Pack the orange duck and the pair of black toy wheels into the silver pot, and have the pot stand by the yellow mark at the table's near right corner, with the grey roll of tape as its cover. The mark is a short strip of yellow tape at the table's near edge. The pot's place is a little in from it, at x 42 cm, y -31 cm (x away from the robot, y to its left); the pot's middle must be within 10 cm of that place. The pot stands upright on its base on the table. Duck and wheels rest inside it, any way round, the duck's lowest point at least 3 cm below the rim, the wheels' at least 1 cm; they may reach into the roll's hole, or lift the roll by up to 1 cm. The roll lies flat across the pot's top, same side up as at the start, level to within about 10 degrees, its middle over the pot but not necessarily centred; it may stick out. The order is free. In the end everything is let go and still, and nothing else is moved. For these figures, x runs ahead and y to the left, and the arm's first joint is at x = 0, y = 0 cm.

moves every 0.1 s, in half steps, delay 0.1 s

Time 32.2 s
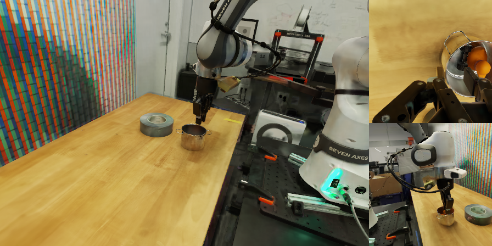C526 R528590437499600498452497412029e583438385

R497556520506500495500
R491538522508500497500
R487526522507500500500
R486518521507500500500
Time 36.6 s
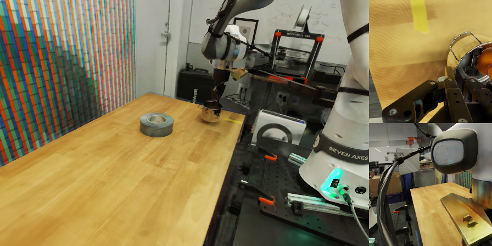C526 R550591496501600501453501412005e574451408

R500492497
R502494496
R502494496
R502494496
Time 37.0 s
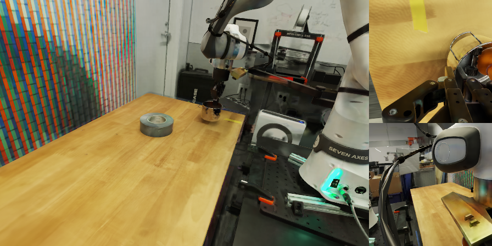C526 R550591496500600500453500412005e574451408

R502494496
R502494496
R502496496
R504498495
R504500495
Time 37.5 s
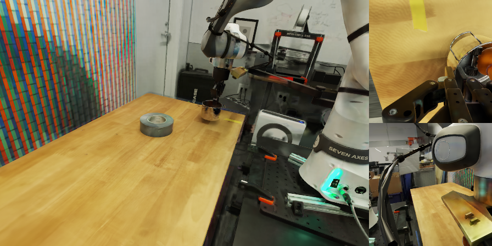C526 R549590496500600500453500412005e575451408

R504502495
R503502498
hold
hold
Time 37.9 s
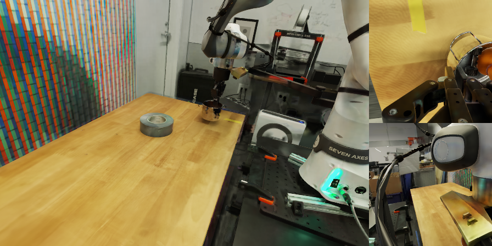C526 R550590495500600500452500412005e575450408

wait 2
R498518501
R498536501
R500542503
R498546507
R498540511
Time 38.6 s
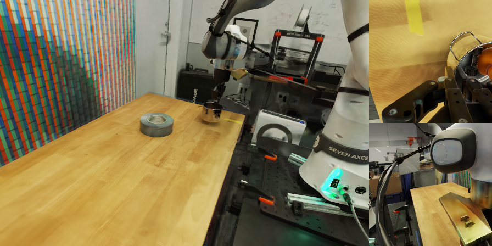C526 R550592494500600499453499412005e575451408

R498532514
R496524515504502499519
R495520516504502499519
R495518516503502500518
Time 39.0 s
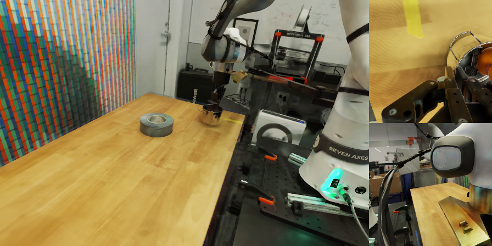C526 R550594493500600499453499412010e574452409

R497518512502502499509
R498490511
R498460511
R487438502
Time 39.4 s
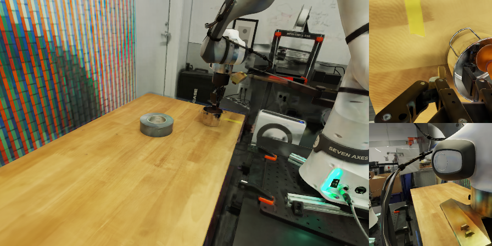C526 R550595495500600500452500412024e573453409

R479424488
R455432463
R435448446
R433464440
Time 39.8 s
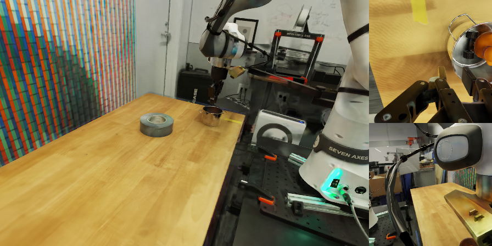C526 R545588496499600502453501412024e574451407

R431478437496502495538
R430486440496502495538
R429486441496502495535
R425488443496502495526
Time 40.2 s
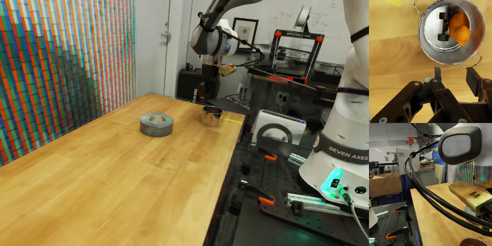C526 R533587489498600502453501411040e572450403

R424490444496504495518
R425494446495504494508
R425500449497504492500
R424506452497502492500
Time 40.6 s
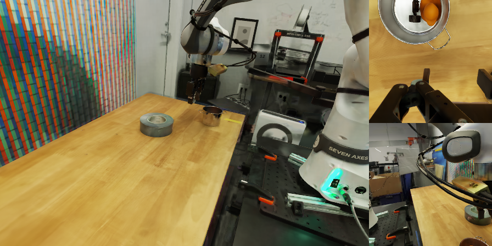C526 R520586481496600501453499412062e569450399

R425510453498502491500
R425514453498502491500
R424516454498504491500
R429516458498504491500
